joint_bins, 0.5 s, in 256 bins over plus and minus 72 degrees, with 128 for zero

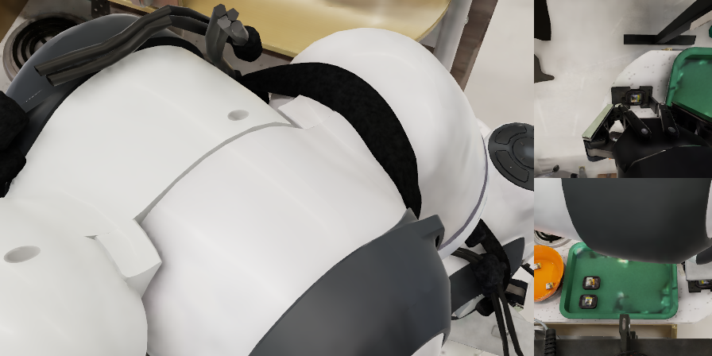R joints -23 59 -3 -101 6 159 -36, 542 -271 23, -1 1 -100, -7 100 1, 54. Camera 153 -209 954, 44 18 -88, 38 -93 0

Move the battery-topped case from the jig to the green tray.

128 129 128 128 128 128 128 158
